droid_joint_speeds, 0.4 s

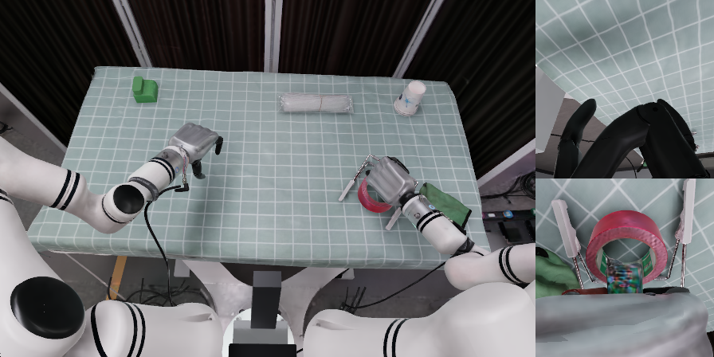R joints 30 -78 -3 -86 -80 58 -67, 405 -305 84, 34 -29 -89, 64 77 0, 39, tips -16 94 123, -26 127 146, -26 81 88, -40 81 72, -64 78 78. L joints -53 -74 -12 -116 22 59 56, 393 156 142, -15 -40 -91, 93 -37 0, 65, tips 30 87 126, 47 141 140, 40 80 82, 53 81 64, 67 81 50. Camera 5 5 865, 44 1 -90, 5 -100 2

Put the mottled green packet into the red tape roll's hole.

[-0.01, -0.06, -0.01, 0.07, -0.01, 0.01, 0.01, 1.00, 0.000, 0.000, 0.000, 0.000, 0.000, 0.000, 0.000, 0.000, 0.000, 0.000, 0.000, 0.000, 0.000, 0.000, 0.000, 0.00, 0.00, 0.00, 0.00, 0.00, 0.00, 0.00, 0.30, 0.000, 0.000, 0.000, 0.000, 0.000, 0.000, 0.000, 0.000, 0.000, 0.000, 0.000, 0.000, 0.000, 0.000, 0.000]
